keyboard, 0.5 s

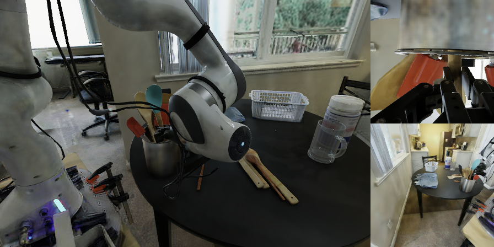R -85 322 574, -53 34 78, -81 5 -58, 17. Camera 505, -2 47 88, 100 3 0

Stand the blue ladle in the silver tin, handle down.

> f3 x16
